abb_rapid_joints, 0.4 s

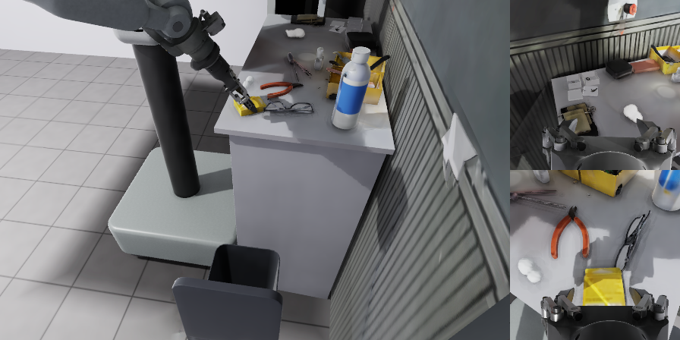R joints -18 -3 -49 137 83 -26 22, 349 -219 17, 49 29 -82, 51 -86 0, 84. L joints 133 -49 -112 -123 -52 34 48, 298 449 215, 77 -30 -57, -37 -93 -1, 89. Camera 479 -927 477, -11 70 -71, 99 16 0
T_ROB_R: MoveAbsJ [-18.4,-3.1,-48.9,136.9,83.5,-26.3,22.0], vmax, fine, tool0;
T_ROB_R: g_MoveTo 84.0;
T_ROB_L: MoveAbsJ [133.2,-49.5,-112.0,-123.4,-51.5,33.9,48.1], vmax, fine, tool0;
T_ROB_L: g_MoveTo 89.4;

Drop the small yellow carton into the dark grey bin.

T_ROB_R: MoveAbsJ [-18.8,-3.2,-49.3,136.9,82.6,-25.4,22.1], vmax, fine, tool0;
T_ROB_R: g_MoveTo 70.1;
